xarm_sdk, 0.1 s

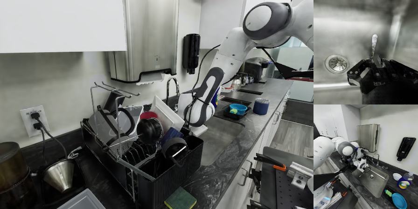R 547 -83 -86, 0 11 -99, 12 99 11, 29. Camera 257 565 464, 54 -77 -35, -82 -57 0
arm.set_servo_cartesian([547.3, -83.0, -86.2, 173.8, -0.5, 173.1])
arm.set_gripper_position(278)

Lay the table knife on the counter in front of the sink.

arm.set_servo_cartesian([549.9, -83.9, -87.3, 173.8, -0.4, 173.2])
arm.set_gripper_position(271)
